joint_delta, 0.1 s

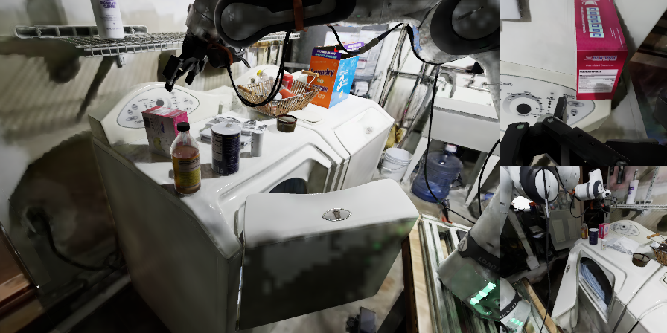R joints -16 35 26 -70 -19 133 9, 846 27 223, 50 2 -87, -3 100 0, 83. Camera 355 615 427, 34 -78 -52, -90 -43 7

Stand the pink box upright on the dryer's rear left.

done
